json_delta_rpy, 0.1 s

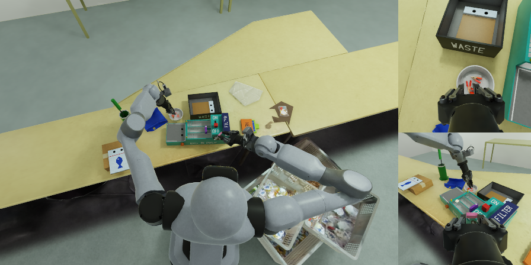R 449 -43 199, 48 65 -58, 80 -60 -1, 30. L 690 265 27, 16 -34 -93, -91 -42 0, 24. Camera -95 41 1249, 46 3 -89, 6 -100 0

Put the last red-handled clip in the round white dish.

{"right": {"grip": 0.00}, "left": {"position": {"x": 0.2, "y": -0.3, "z": 0.0}, "grip": 0.28}}
